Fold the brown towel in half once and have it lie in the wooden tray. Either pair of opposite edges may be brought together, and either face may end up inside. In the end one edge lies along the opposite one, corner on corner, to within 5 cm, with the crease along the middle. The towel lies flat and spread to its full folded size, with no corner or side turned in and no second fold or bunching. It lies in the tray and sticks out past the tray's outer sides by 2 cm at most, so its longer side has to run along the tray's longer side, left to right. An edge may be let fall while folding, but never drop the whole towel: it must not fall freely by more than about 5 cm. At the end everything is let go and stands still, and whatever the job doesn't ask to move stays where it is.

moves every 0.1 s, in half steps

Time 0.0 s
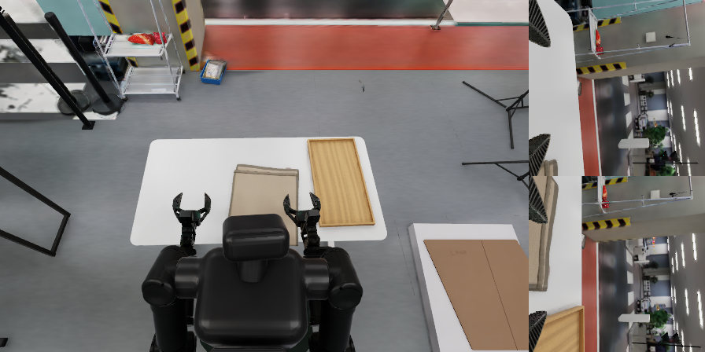C561 R539783393488513598599507511094e550758244 L425782394496511599600509503094e434758244

R504530497488506498489
R507562493475512495489
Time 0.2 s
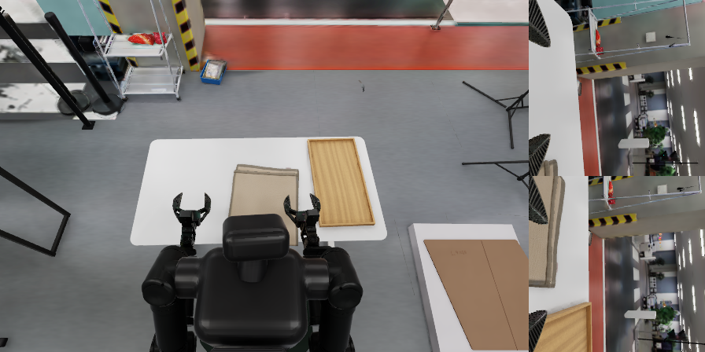C561 R540786393490517598599506509093e550758244 L425782394496511599600509503094e434758244

R501540496484506498491e531502504
R501536496484506498484e538504511
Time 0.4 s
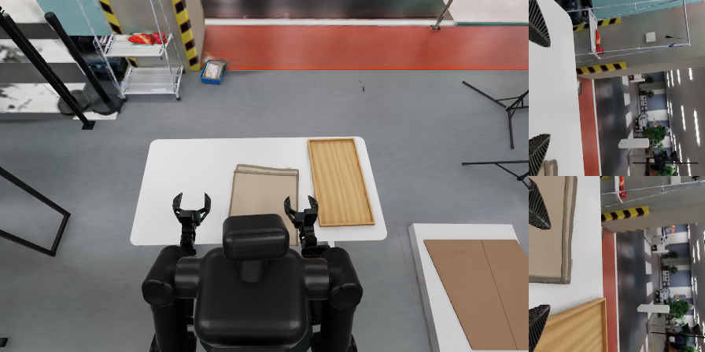C561 R541792392495526596600506504083e552758245 L425782394496511599600509503094e434758244

R505556495475510495488
R497538496484506498491
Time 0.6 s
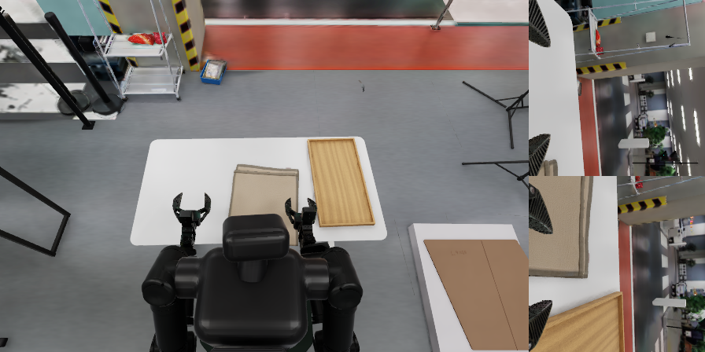C561 R542798391498534594600505500075e554759246 L425782394496511599600509503094e434758244

R500530500486506498485e524508517
R506542497481508496488e535510523
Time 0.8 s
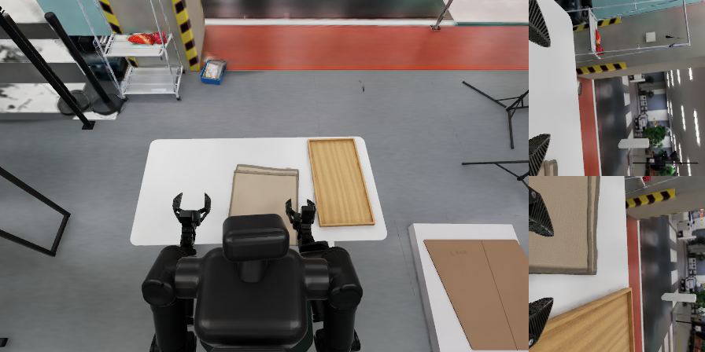C561 R542802391501540592600504497068e555759247 L425782394496511599600509503094e434758244

R500538498483506496491
R498520500492504499500
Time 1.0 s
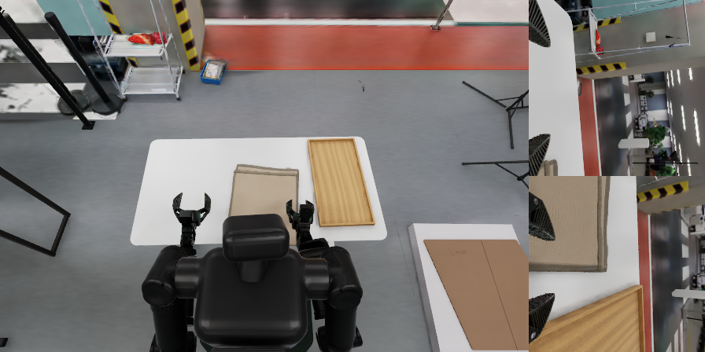C561 R543805390503544590600502495062e557760249 L425782394496511599600509503094e434758244

R498520498492504501488e526504517
R502524498490504499488e539504521
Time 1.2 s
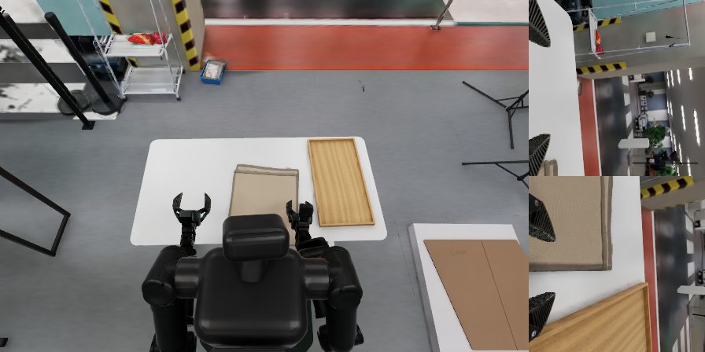C561 R543808390505547588600503492057e559761251 L425782394496511599600509503094e434758244

R500522500492500497490
R498516500494502499500
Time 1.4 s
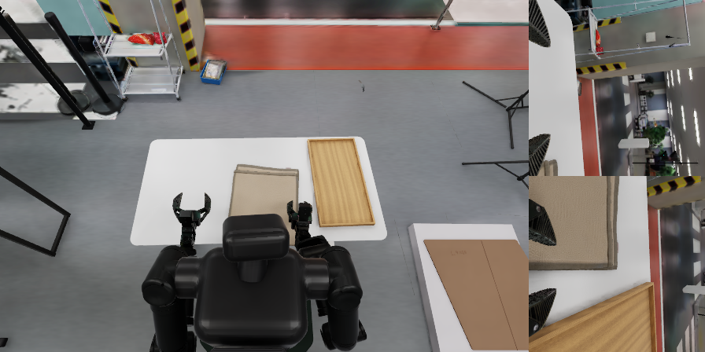C561 R543809390506549587600502492052e561761252 L425782394496511599600509503094e434758244

R500516498494502499500e527502519
R500516498494502499500e537502521
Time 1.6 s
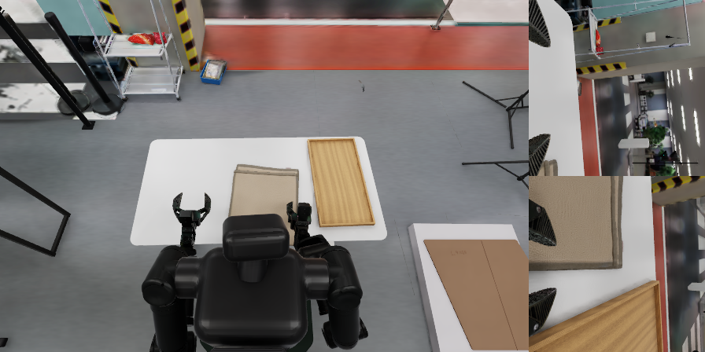C561 R543811389507552585600501491051e563761254 L425782394496511599600509503094e434758244

R502514502494502497500
R498514500494502499500
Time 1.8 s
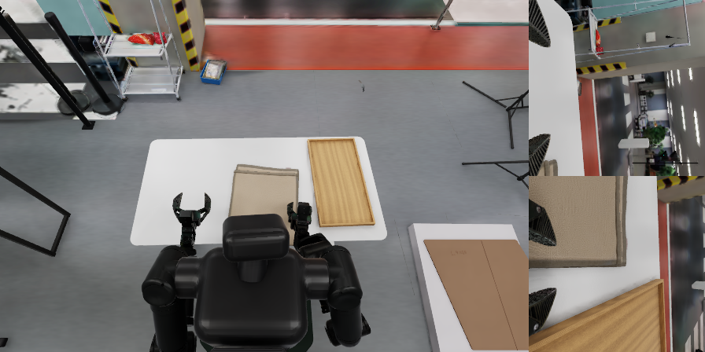C561 R544813389508553584600500490051e565761255 L425782394496511599600509503094e434758244

R498508500e522500515
R498506500e526498513
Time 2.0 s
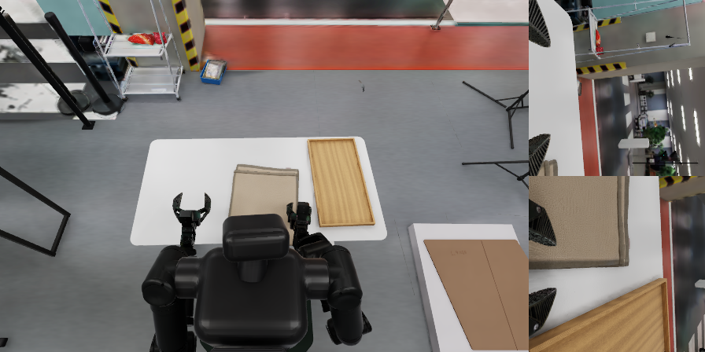C561 R543814389509554584599500489051e566761256 L425782394496511599600509503094e434758244

hold
hold
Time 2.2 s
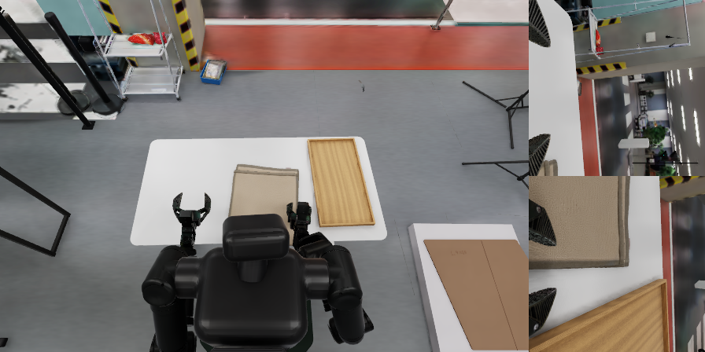C561 R543814389509554584599500490051e568761257 L425782394496511599600509503094e434758244

hold
hold
R502510500
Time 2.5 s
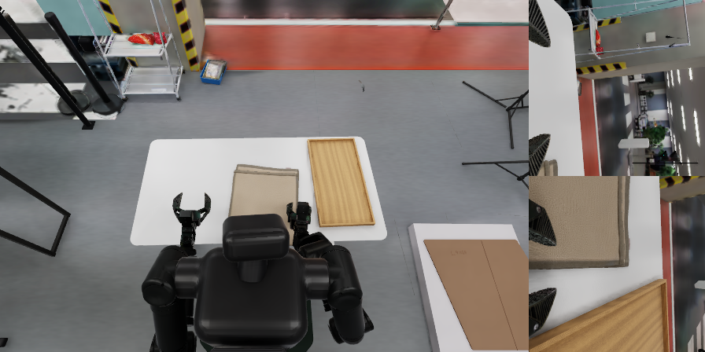C561 R543814390509554584599500490051e568761257 L425782394496511599600509503094e434758244

R502518500
R502520500
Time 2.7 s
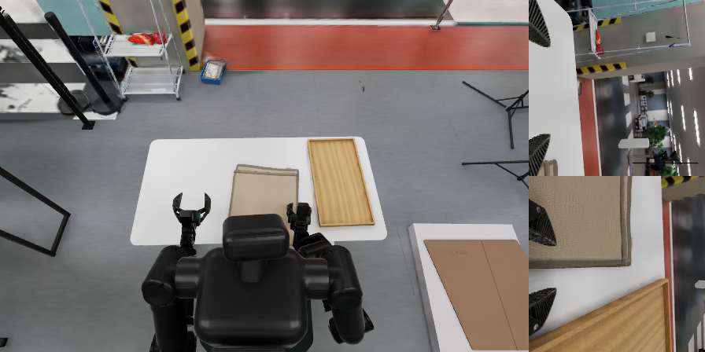C561 R543816389509554584599500489051e568761257 L425782394496511599600509503094e434758244

R500516500e524498513
R500514502e528498514
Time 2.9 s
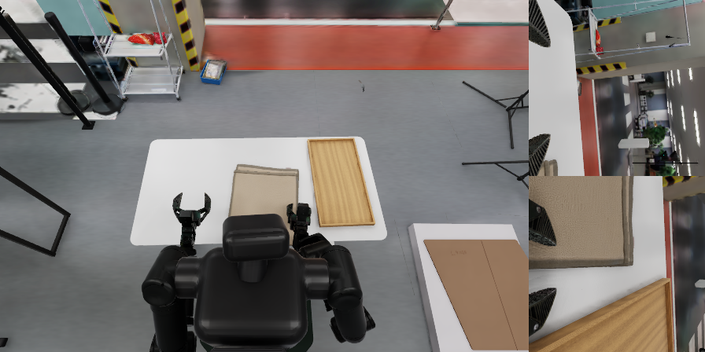C561 R544817390509554584599500489051e570761258 L425782394496511599600509503094e434758244

R502516502
R500516500498498500500
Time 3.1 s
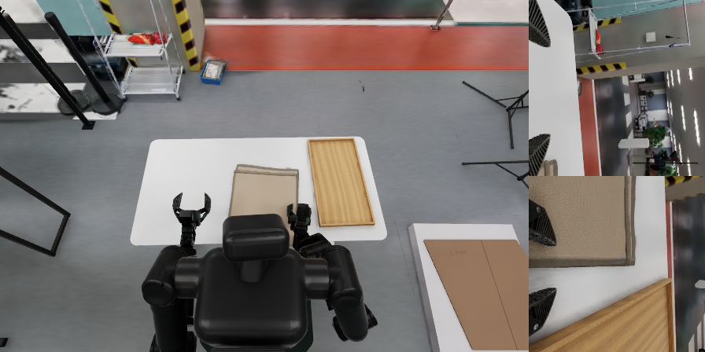C561 R544818390509554584599500489051e571761259 L425782394496511599600509503094e434758244

R500512500
R500504500500500500460
